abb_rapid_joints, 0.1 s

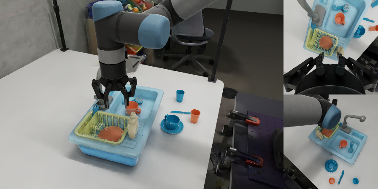R joints -186 -70 107 -126 -88 56, 561 89 225, -3 4 -100, -88 -48 1, 48. Camera 282 541 642, 31 -75 -59, -92 -39 0
MoveAbsJ [-185.5,-69.5,107.4,-125.9,-88.0,55.6], vmax, fine, tool0;
g_MoveTo 48.2;

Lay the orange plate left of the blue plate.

MoveAbsJ [-183.1,-55.2,98.1,-130.2,-87.3,48.7], vmax, fine, tool0;
g_MoveTo 47.7;
